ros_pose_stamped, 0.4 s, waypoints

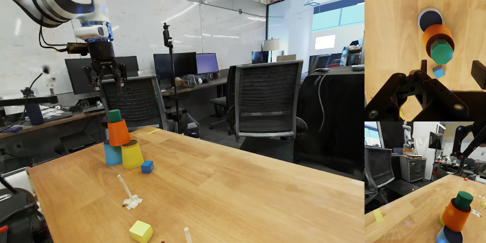R 503 182 264, 0 0 -100, 100 9 0, 64. Camera 289 -464 331, 60 75 -29, 76 -64 -10
pose: {position: {x: 0.5027, y: 0.1819, z: 0.2644}, orientation: {x: 0.676, y: 0.737, z: -0.002, w: 0.001}}
gripper: {position: 0.0638}

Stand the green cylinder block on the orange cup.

pose: {position: {x: 0.5028, y: 0.1830, z: 0.2666}, orientation: {x: 0.673, y: 0.740, z: -0.004, w: -0.003}}
gripper: {position: 0.0634}
